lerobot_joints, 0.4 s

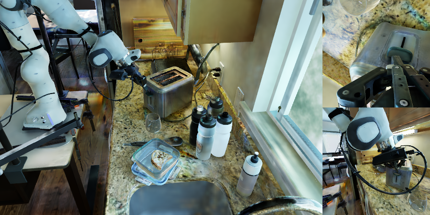R joints 8 -8 -16 -155 -9 178 -37, 525 -57 184, 51 -5 -86, -50 80 -34, 0. Camera 474 -1119 837, 10 80 -59, 99 -12 0
{"j1.pos": 7.9, "j2.pos": -8.4, "j3.pos": -16.0, "j4.pos": -154.9, "j5.pos": -8.6, "j6.pos": 178.2, "j7.pos": -37.1, "grip.pos": 0}

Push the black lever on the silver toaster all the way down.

{"j1.pos": 9.7, "j2.pos": -2.9, "j3.pos": -16.6, "j4.pos": -154.6, "j5.pos": -6.3, "j6.pos": 183.0, "j7.pos": -37.5, "grip.pos": 0}
